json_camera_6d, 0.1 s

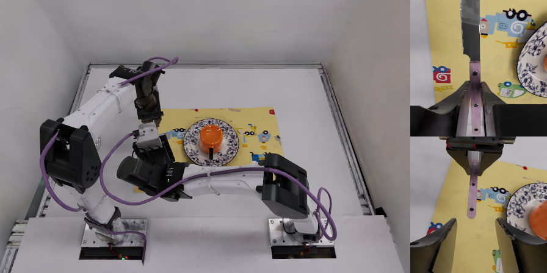R -152 27 752, -19 -67 71, 97 -23 4, 44. L -176 -49 838, 0 24 97, 98 -17 5, 12. Camera 851, 0 -49 -87
{"right": {"position": [-0.152, 0.027, 0.752], "rotation": [-0.136, -0.702, -0.699, 0.972, -0.232, 0.044], "gripper": 0.044}, "left": {"position": [-0.176, -0.049, 0.838], "rotation": [-0.175, -0.957, 0.232, 0.984, -0.170, 0.045], "gripper": 0.012}}

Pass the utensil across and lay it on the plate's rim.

{"right": {"position": [-0.152, 0.027, 0.752], "rotation": [-0.131, -0.705, -0.697, 0.972, -0.229, 0.048], "gripper": 0.045}, "left": {"position": [-0.175, -0.049, 0.808], "rotation": [-0.221, -0.956, 0.192, 0.975, -0.211, 0.072], "gripper": 0.000}}
